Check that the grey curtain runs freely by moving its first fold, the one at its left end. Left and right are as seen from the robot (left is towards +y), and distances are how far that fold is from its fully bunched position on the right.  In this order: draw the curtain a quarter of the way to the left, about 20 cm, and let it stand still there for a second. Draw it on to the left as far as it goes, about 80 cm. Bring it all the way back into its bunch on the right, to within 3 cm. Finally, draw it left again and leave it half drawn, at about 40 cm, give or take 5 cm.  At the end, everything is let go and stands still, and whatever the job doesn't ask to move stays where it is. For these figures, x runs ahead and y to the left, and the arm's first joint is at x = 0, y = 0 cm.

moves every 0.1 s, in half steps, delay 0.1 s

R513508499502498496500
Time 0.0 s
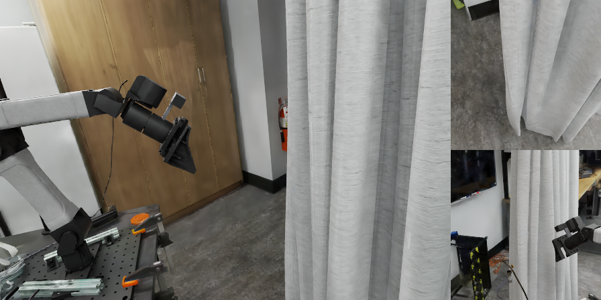C519 R464561399574566512518498402073

R526516499503498492500
R540536496505496488500
R543568491505494490500
R542588489503492494500
R544596492503490497500
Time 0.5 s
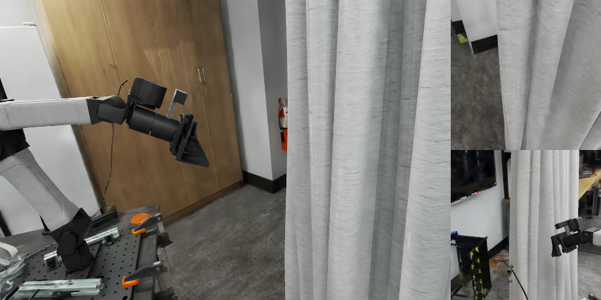C519 R475559399585550515518499402073

R546600494504488499500
R544600495506488497500
R543600497506488497500
R541602498506488497500
R541604495506488497500
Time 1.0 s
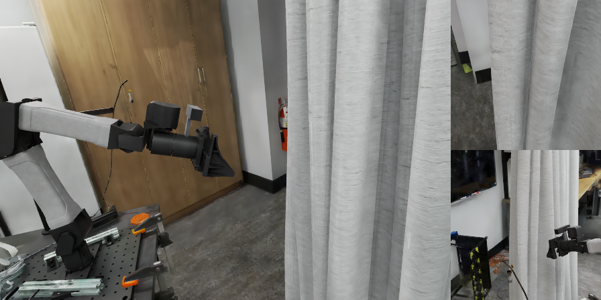C519 R489567398592534521523499403073

R540606494506488497500
R539606495506488497500
R538606498507488499500
R538606498507490499500
R540606496509490498500
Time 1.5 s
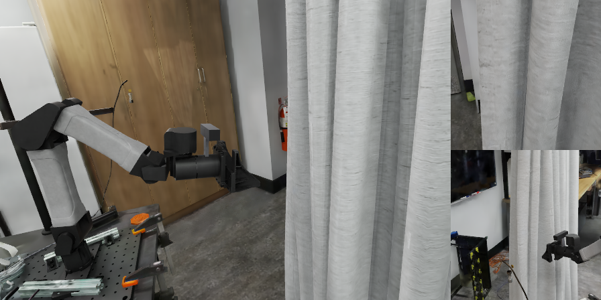C519 R503576397595516528528498404073

R534602496508490500500
R529596496508492503500
R524574497508492500500
R517548498507494502500
R517536498507496502500
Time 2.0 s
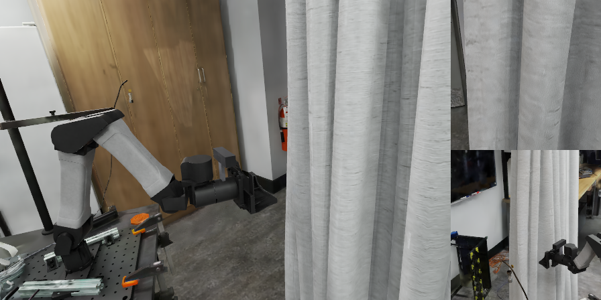C519 R512588396594508532533499406073

R519532497506496500500
R517536495506496500500
R513544494506496503500
R510544493506498503500
R512540495506498503500
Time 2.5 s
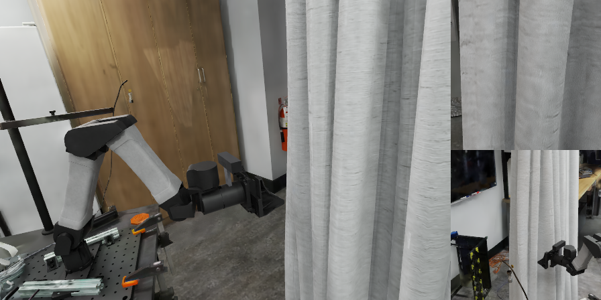C519 R516590396594502535535498406073

R512540495506498503500
R510538493504498504500
R505536493504498507500
R500532494504498507500
R499528496504498507500
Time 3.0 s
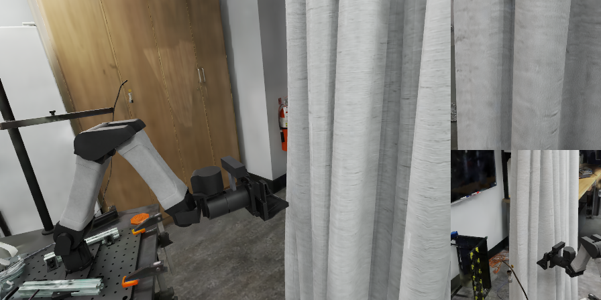C519 R518592396593499535535499407073

R499530496504500507500
R497532494504500507500
R497532494502500509500
R497528494501500507500
R497516497
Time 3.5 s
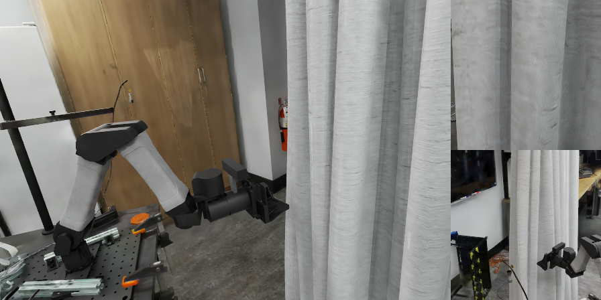C519 R518594396593500536536500407073

R497510500
R499506501
R499504501
R497504500
R497504500
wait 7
R523510501500496500500
R547518501500490500500
R547512501500492500500
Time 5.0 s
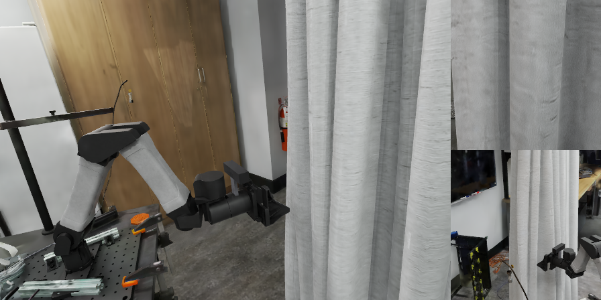C519 R519596396593502537537501407073

R545494505500490497500
R546478510499486493500
R539476511500488492500
R532482509500488494500
R528490510500486497500
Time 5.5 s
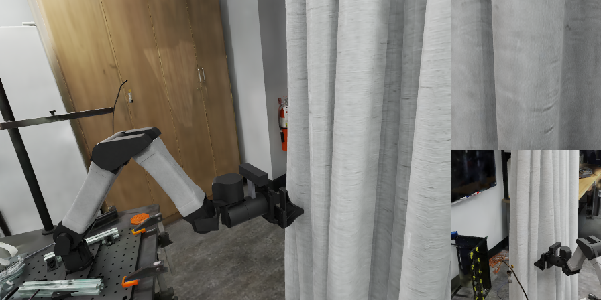C519 R527598396590503543543502410073

R525488507500490494500
R521486508500486494500
R521486511500484494500
R519484510500488494500
R518486508500486494500
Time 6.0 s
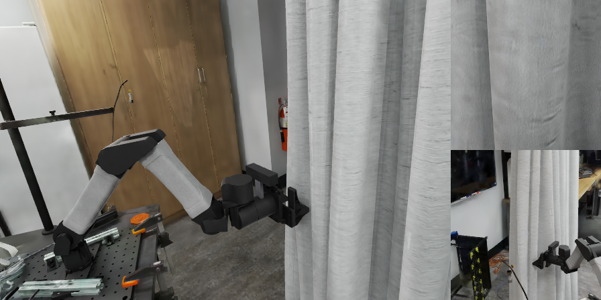C519 R531599398587503550550502413073

R519488510500484497500
R519488507500486497500
R518486508500484494500
R519486510500480494500
R515488508499484496500
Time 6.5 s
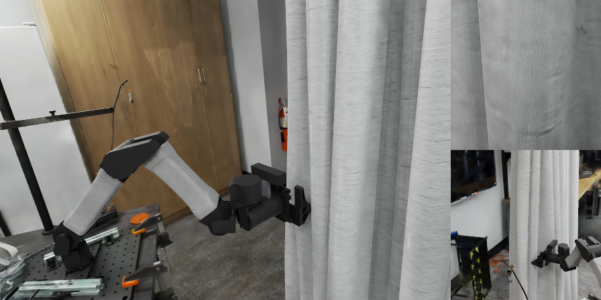C519 R533599398582503557557503418073

R508488509499490496500
R505486506500494494500
R505488506500496494500
R505488506500496494500
R507488507499496496500
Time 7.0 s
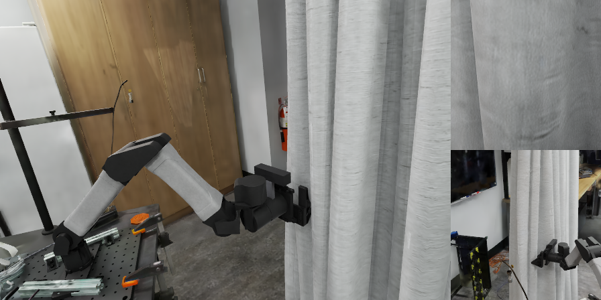C519 R534599398580503560560503420073

R505488506
R504488504
R503496503
R503496503
R503496503
R501496501
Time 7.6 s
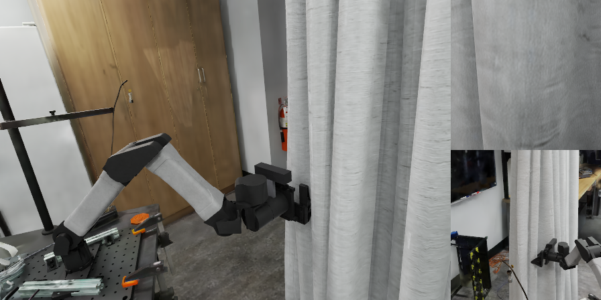C519 R535598399579502561561502421073

hold
hold
R500498500501500499460
R500498500501500499460
R500498500500500500460
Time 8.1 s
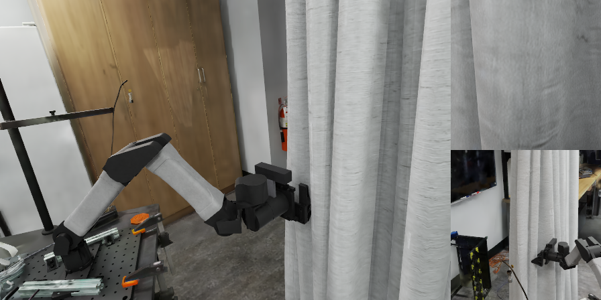C519 R535598399579502561561502421066

R501498501500500500460
R500498500500500500460
R494498508
R488498516
R476500527
R462500542
R446500562
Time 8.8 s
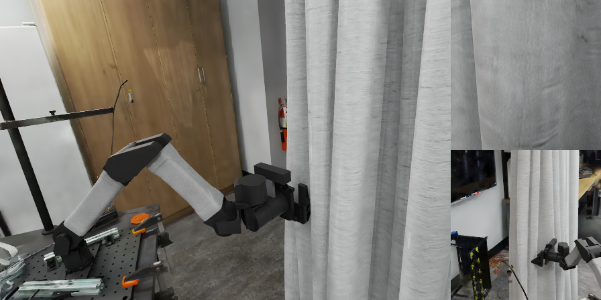C519 R534597399579501561561502421066

R434500573499502501490
R429500577
R428498576
R428498573
R430498571
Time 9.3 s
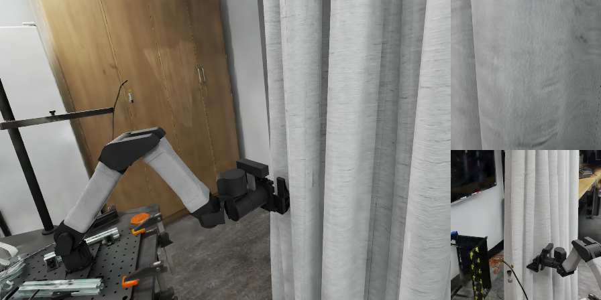C519 R524598413580500560560502420066

R431498570
R431498570
R434498567
R440498559
R448498550
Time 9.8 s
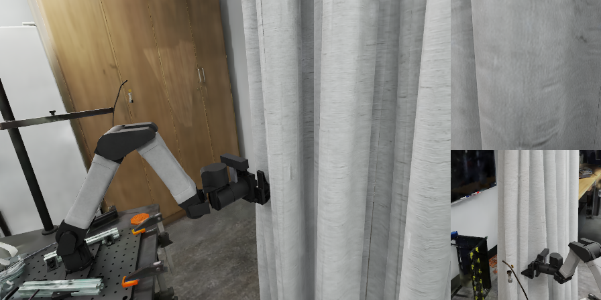C519 R513598428580500560560502420066

R460496530
R463496528
R465496526
R463496528
R466496525
